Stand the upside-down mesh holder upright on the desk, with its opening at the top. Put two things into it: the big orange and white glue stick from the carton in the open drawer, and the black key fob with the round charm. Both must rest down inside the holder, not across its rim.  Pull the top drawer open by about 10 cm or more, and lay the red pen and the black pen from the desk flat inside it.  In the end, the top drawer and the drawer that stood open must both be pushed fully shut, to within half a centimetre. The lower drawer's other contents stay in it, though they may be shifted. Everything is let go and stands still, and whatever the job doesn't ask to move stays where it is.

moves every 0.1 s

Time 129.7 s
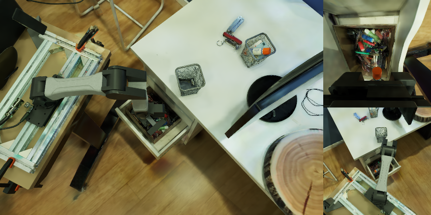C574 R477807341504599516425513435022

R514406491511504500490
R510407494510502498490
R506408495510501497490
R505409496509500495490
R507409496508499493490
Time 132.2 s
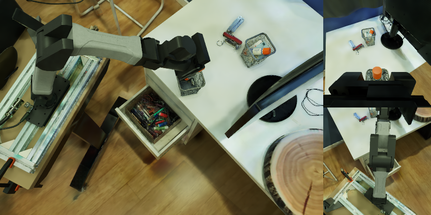C574 R530715348572567519523503403022

R508487495498499495490
R508487495498499496490
R507489495499499496490
R505490496
R502495497
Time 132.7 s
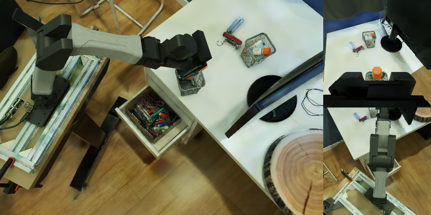C574 R532712348574565520525501403022

R499497498
R499497498
R499497499
R499497499
R499498499
R499498499
R499498500
R499498500
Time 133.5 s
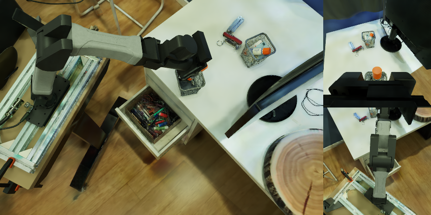C574 R532712348574565519525500403022

R499498501
R499498501
R499498501
R499498501
R499498501
R499498501
R499498501
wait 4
R499502500
R499502500
R502510501500500499490
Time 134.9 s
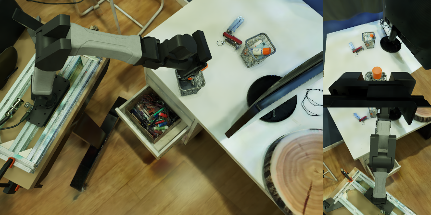C574 R532711348575564519525500403022

R506517501501500497490
R505529501
R503538501
R500546500500500502490
R499553500500501504490
